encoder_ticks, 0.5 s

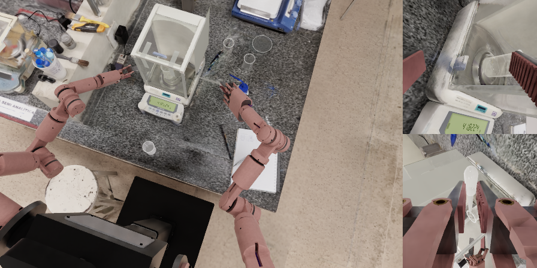R joints -53 103 125 -88 23 83 56, 639 -144 253, 61 55 -57, -62 -11 -77, 11. L joints -108 -97 100 -102 -5 62 -61, 629 248 160, 72 -39 -57, 22 -66 72, 81. Camera 169 -216 1220, 26 9 -96, 32 -95 0
1447,3225,3469,1045,2314,2990,2691,11,825,941,3184,884,1987,2751,1349,81

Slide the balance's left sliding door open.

1442,3231,3466,1044,2313,2985,2691,0,825,936,3189,887,1996,2748,1344,81
